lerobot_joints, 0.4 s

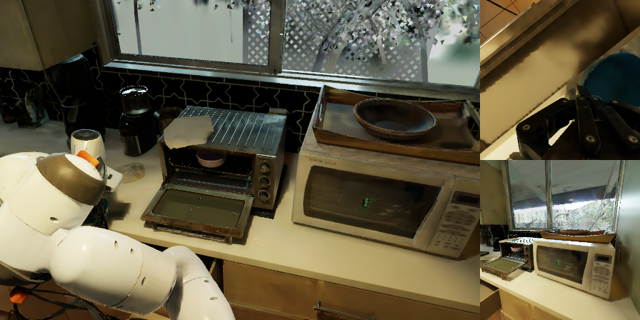R joints -39 -38 97 -127 59 132 54, 260 514 67, 3 22 -98, 51 83 20, 3. Camera -362 -245 862, 77 30 -56, 36 -93 0
{"j1.pos": -38.6, "j2.pos": -38.2, "j3.pos": 96.8, "j4.pos": -127.5, "j5.pos": 58.6, "j6.pos": 131.5, "j7.pos": 53.8, "grip.pos": 3}

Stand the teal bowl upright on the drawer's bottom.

{"j1.pos": -32.7, "j2.pos": -38.1, "j3.pos": 94.6, "j4.pos": -125.1, "j5.pos": 48.3, "j6.pos": 117.8, "j7.pos": 60.4, "grip.pos": 0}
